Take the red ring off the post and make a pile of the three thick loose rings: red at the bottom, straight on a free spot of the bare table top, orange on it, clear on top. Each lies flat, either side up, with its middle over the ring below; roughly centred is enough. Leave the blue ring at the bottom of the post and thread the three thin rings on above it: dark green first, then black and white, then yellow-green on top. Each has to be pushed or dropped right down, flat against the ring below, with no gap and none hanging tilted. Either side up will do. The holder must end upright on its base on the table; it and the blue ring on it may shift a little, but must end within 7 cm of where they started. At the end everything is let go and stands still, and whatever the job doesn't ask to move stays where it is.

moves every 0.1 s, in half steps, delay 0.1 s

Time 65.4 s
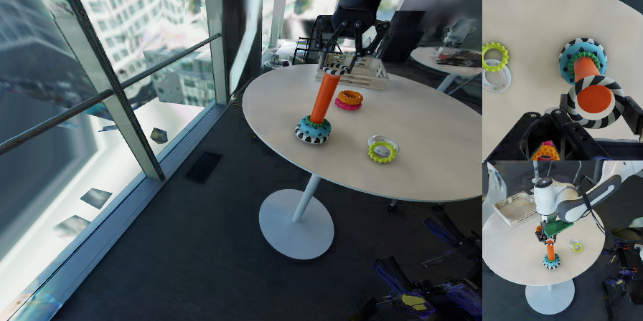C546 R558545372500600499412501547060e623444277

R497512505
R497512505
R497512505
R496510507
R496508507
R497506505
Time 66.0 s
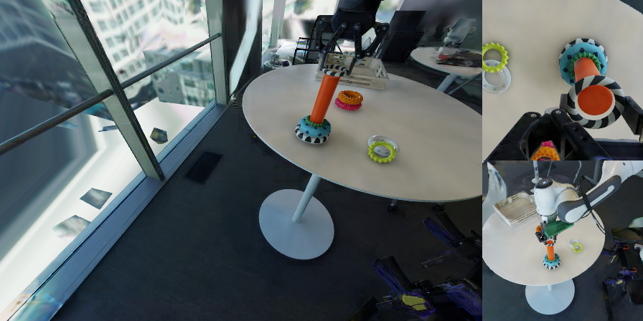C546 R558546372500600499412500547060e623444278

R498502504
hold
hold
hold
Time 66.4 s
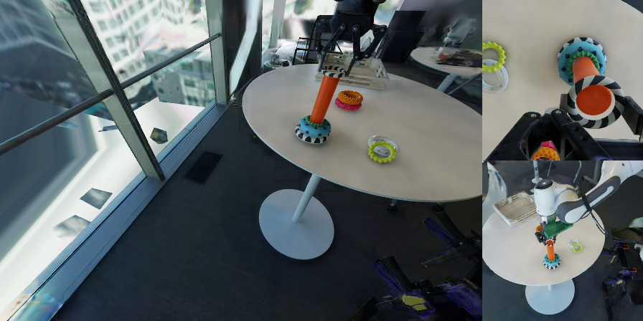C546 R558547373499600500412500547060e623444278

R500504500
R500510500
R500514500
R500518500
R498520499
R498520499
R500520500
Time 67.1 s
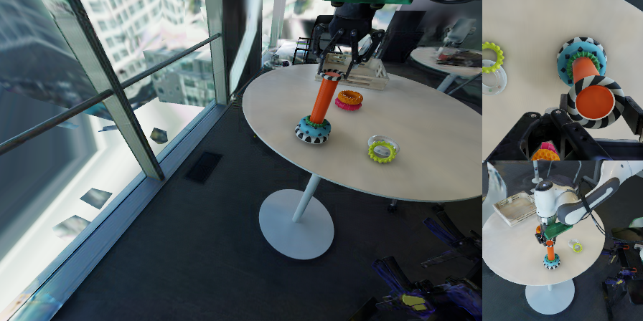C546 R558549372499600500412500547060e623445279

R500520500
R500518500
R500518500
R500518500
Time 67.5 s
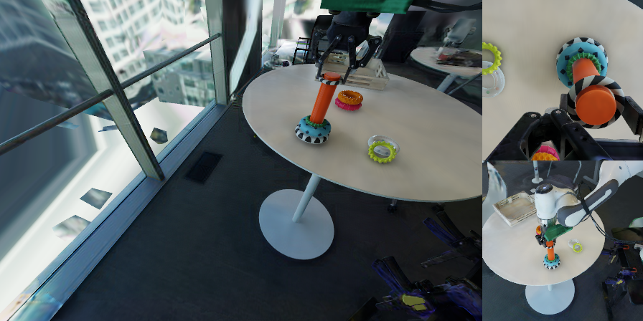C546 R558552373499600500412500547060e623445280

R500518500
R501518498
R501520498
R501518498
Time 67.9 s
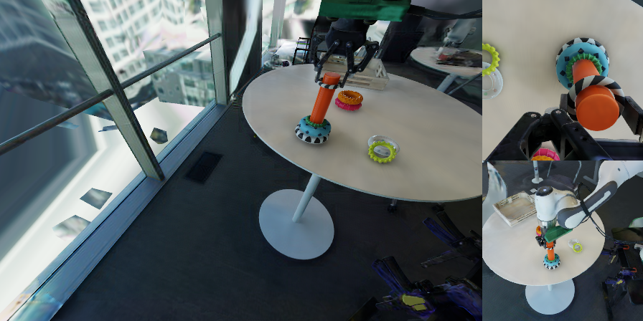C546 R558554372499600500412500547060e623446280

R500518500
R500518500
R500518500
R500518500
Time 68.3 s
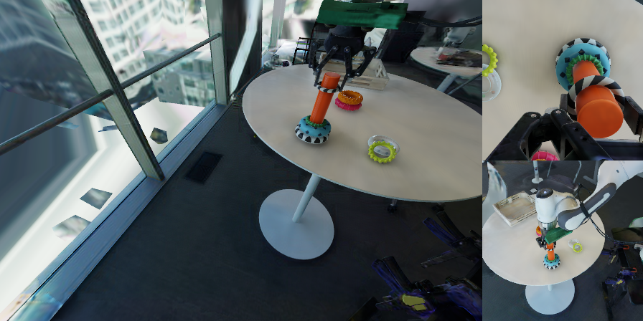C546 R558557372499600500412500547060e622447281

R500520500
R500518500
R500518500
R500520500
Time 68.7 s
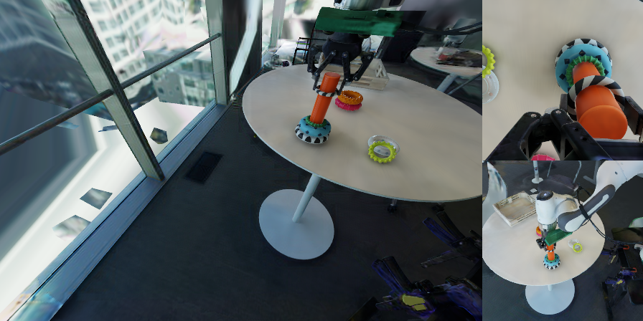C546 R558560373499600500412500547060e622447282

R500516500
R501512498500500500522
R501506498500500500522
R503502499500500500522
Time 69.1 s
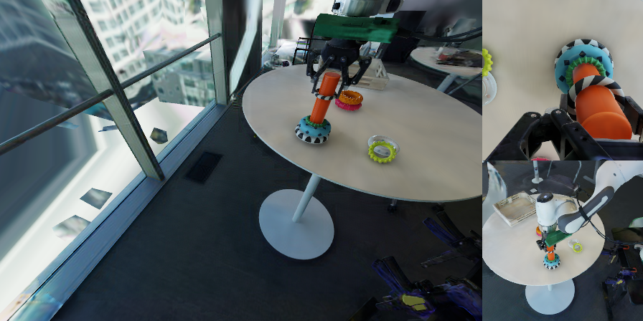C546 R558561372499600500412500547067e622448283

R502500501500500500515
R502500501500500500505
hold
hold
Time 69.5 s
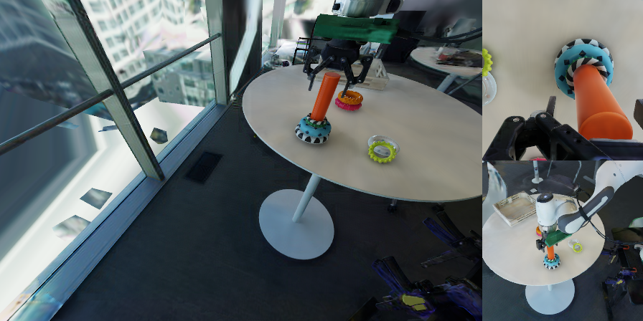C546 R558561373499600500412499547082e622447282

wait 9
R501480498
R501460498
R501422498
R502390496
R502364492498500499500
R499352488498500499500
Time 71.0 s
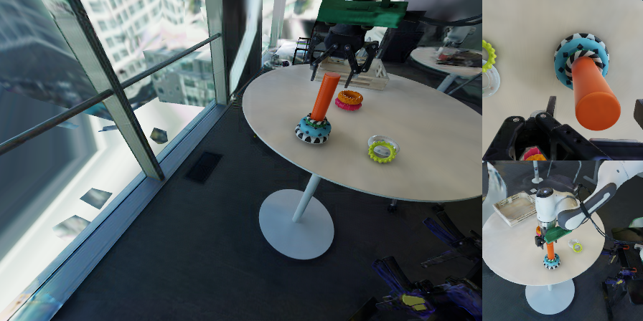C546 R559548375501600503412499548082e623444278

R534382452501504498500
R570416417502508496500
R605476388505514496500
R632520370506518492500
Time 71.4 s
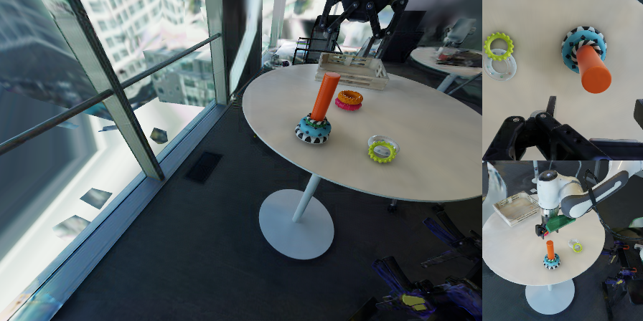C546 R565536370503600506413500550082e626439268

R631568372510518494500
R625598375512518495500
R611620389512516495500
R602628402513516493500
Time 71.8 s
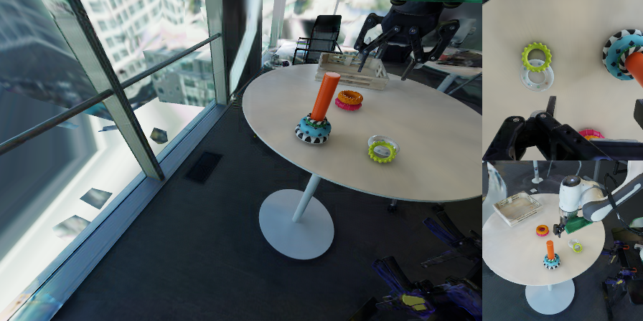C546 R584551352508599511418500557082e630432255

R587620423513514493500
R574610439512514495500
R555592463508510497500
R539580482505506498500
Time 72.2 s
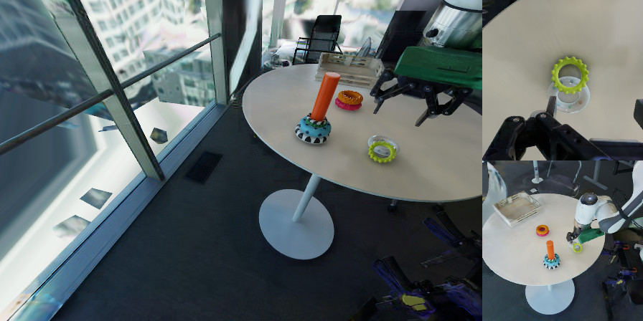C546 R594568343512598515421500562082e632432254

R521562498
R511550505
R504532509
R502516510
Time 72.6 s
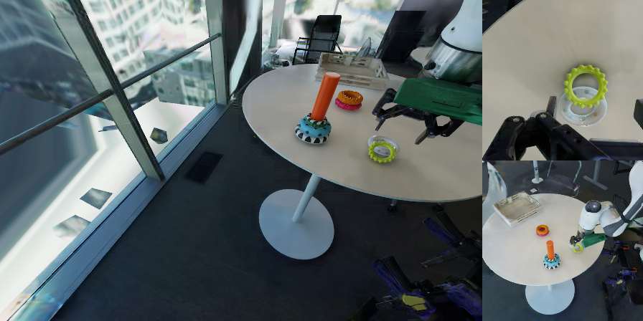C546 R596575342512598516422500562082e632433257

R502506510
R501500512
R501500512
R501500512
R500500509
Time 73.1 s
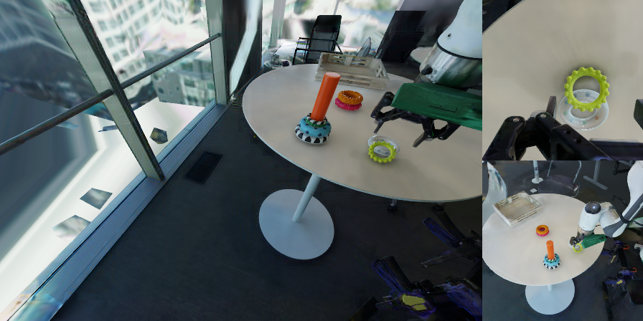C546 R597576343512598516422500562082e631433258

R499502506
R498502504
R497502501
hold
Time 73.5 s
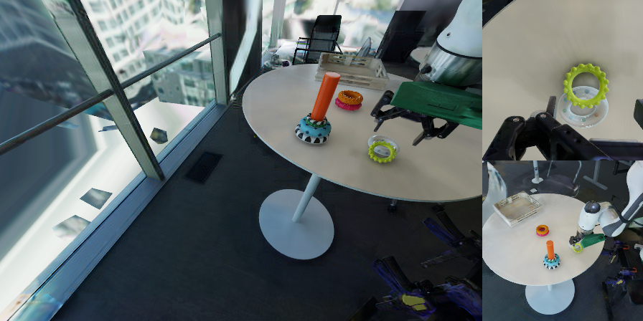C546 R597576344512598516422499563082e632433259

hold
hold
hold
hold
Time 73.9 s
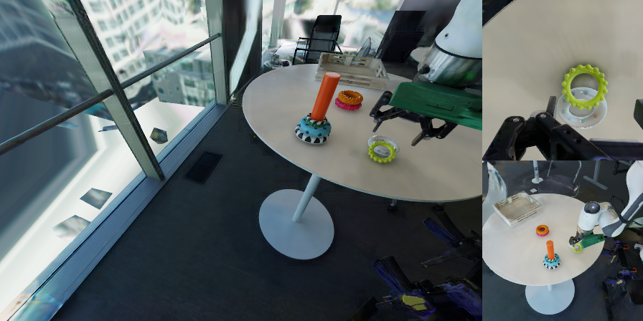C546 R596576343512598516422499563082e631434259

hold
R505514503
R509530505501496498500
R514554507501494498500
R517574511503492499500
R518580514500494500500
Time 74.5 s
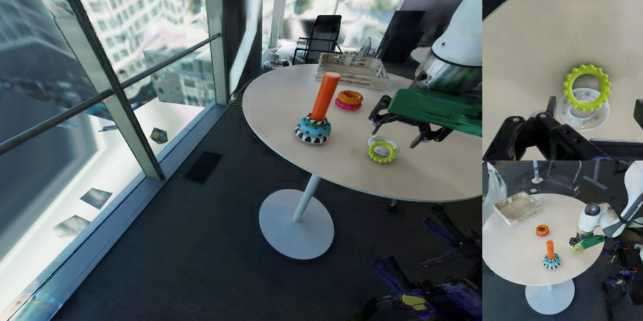C546 R598581344513597518420500560082e631435263

R515580514
R508564515
R501548516
R496528512
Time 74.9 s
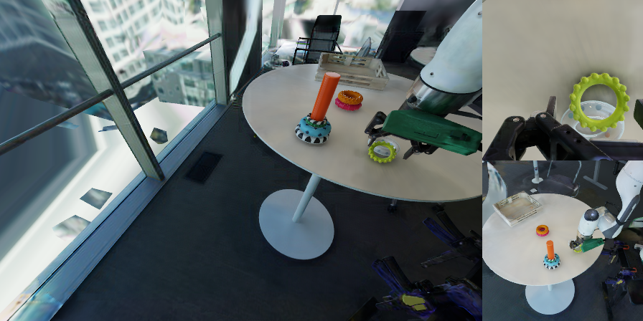C546 R601591345513598517420500559082e631439272

R495514509
R495504506
R497500505
hold
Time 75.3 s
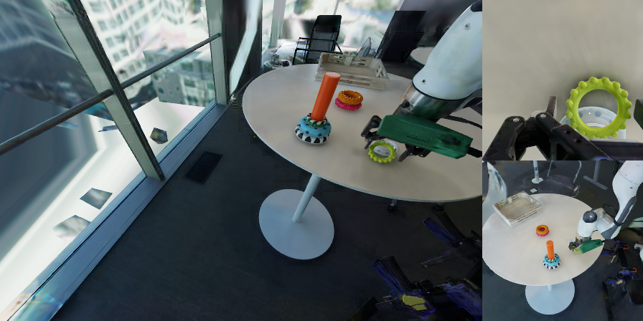C546 R600593346513598517420500559082e630441275

hold
hold
hold
hold
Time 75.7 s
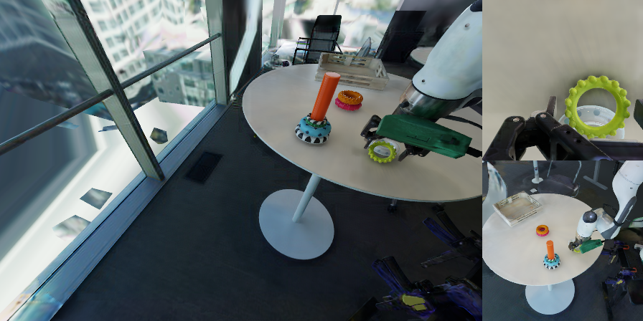C546 R600593346513598517419500559082e630441275

hold
R501500498500500500460
R501500498500500500460
R501500498500500500460
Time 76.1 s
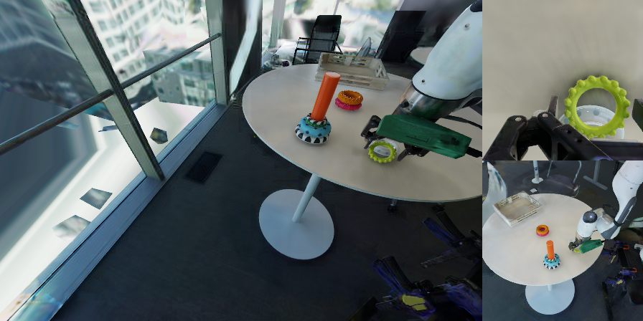C546 R600593346513598518419500559069e630441274

R501500498500500500460
R501500498500500500460
R501500498500500500460
R501500498500500500460
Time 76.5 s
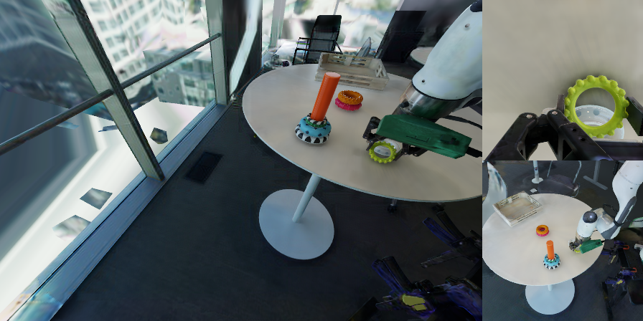C546 R600593347513598518419500559066e630440274

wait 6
R499484497
R498466495
R495426493496498503490
R491390486491494504490
R480354494486488506490
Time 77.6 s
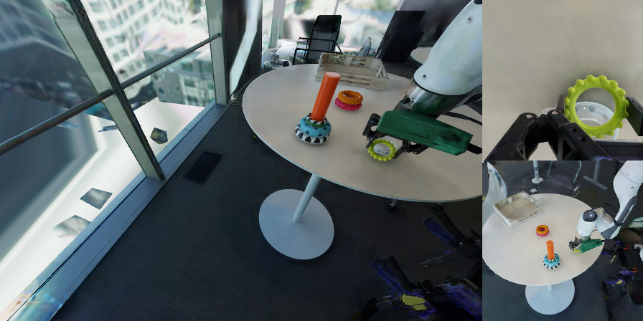C546 R598588347510598517420498560066e631438270

R472334501481484506490
R459328510478482507490
R445330519477480510490
R433338526474480511490
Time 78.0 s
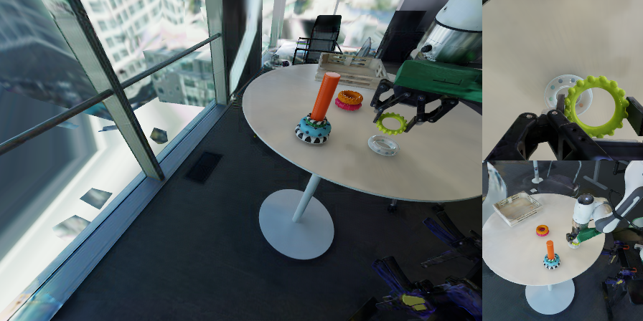C546 R593564350507599510417500555066e632433258

R423346532473480513490
R410358539472480515490
R398368546468478518490
R380400555465476520490
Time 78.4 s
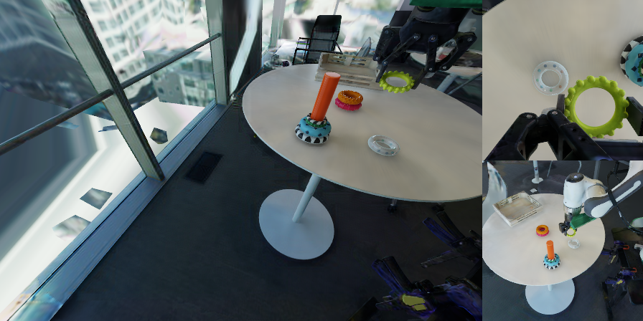C546 R584541357503600502413502550066e631433256

R366428564461476523490
R365470566464478522490
R370500566467480521490
R392526552472482519490
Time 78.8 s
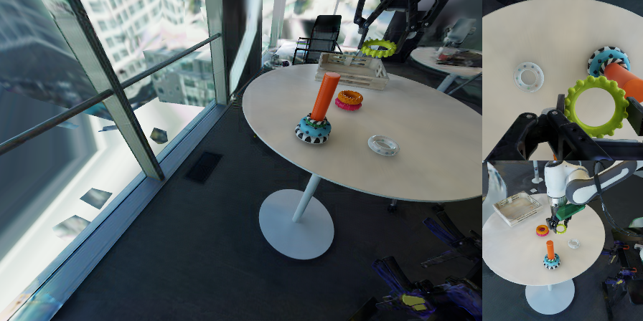C546 R569532366497599490410502543066e628438269

R411538537476484517490
R435546521482488513490
R453546508486490511490
R467534499488490510490
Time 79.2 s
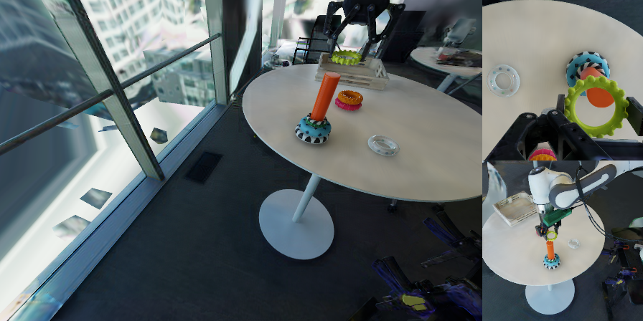C546 R560542371494598482408502540066e625446282

R475524496493492510490
R477508497495492509490
R479496496495492509490
R480490494496492507490
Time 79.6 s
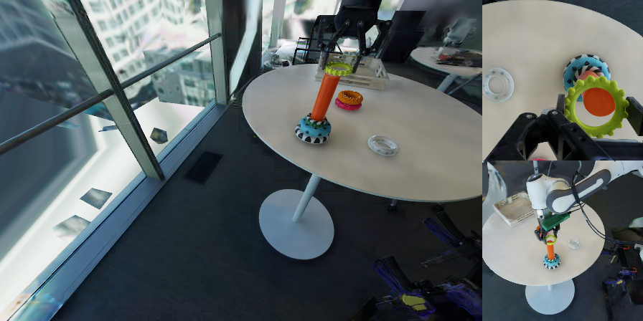C546 R560545371494598481408502540066e624448284

R480488494498492508490
R482488495498492508490
R482490495496492507490
R484490496496494507490
R487492495496496507490
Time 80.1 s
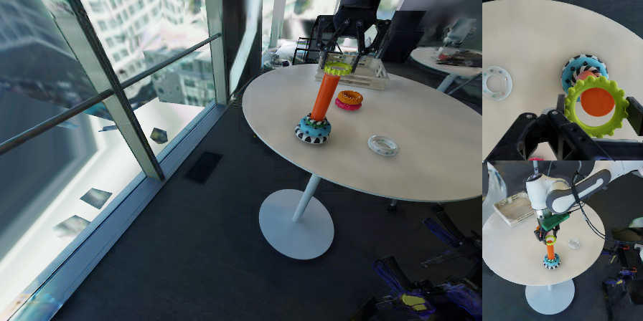C546 R559544371493598481407501537066e624449284

R492496494495498504490
R496500494
R500500496
hold
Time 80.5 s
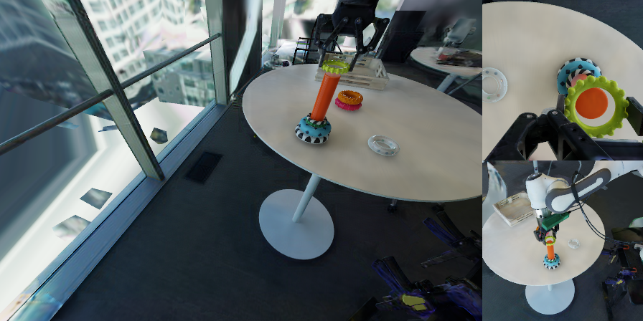C546 R557544371492598480407499536066e624449284

hold
hold
hold
hold
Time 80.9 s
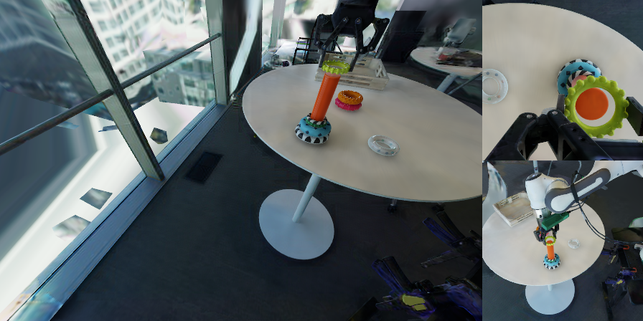C546 R557544371492597479407500536066e624449285

R500508500
R499516502
R499520502
R500520504
R500516504
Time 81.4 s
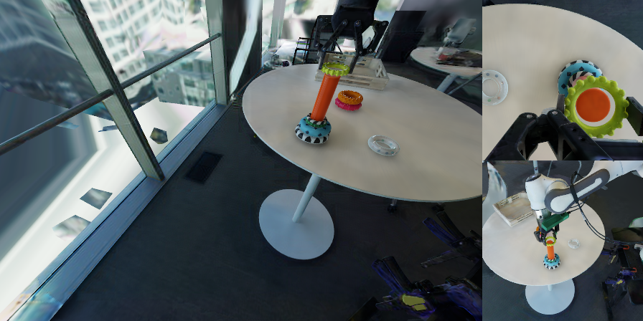C546 R558546370492597478407500536066e624450285

R499510506
R499504506
R498502508
R498502508
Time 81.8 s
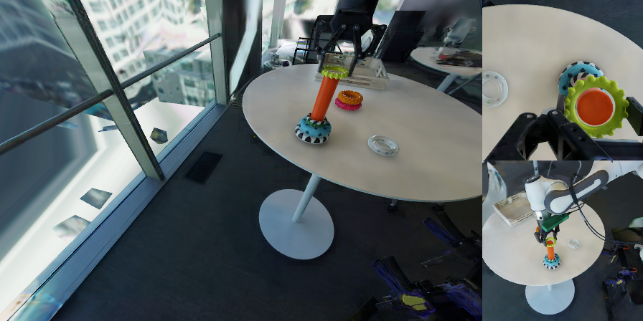C546 R557547370492597478407500536066e624450286

R498502508
R499502506
R500502504
R502504501
R503504499
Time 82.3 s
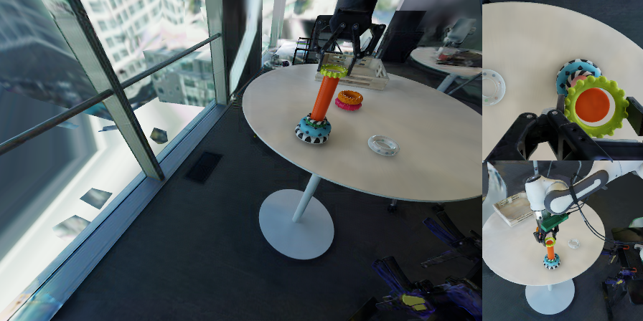C546 R557546371491597479407499537066e624450286

R503504499
R504504497
R504502497
hold
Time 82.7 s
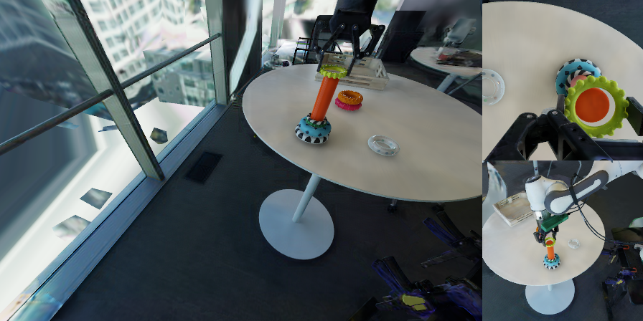C546 R557547371491597479407499537066e624450286

hold
hold
hold
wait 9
R500506500
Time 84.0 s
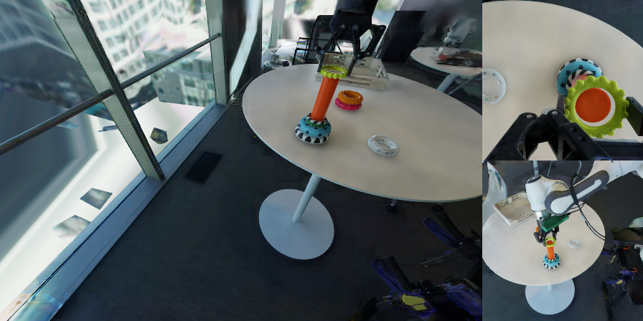C546 R557547371492597479407500536066e624450286

R500514500
R499516502
R499518502
R498520504
R496518503
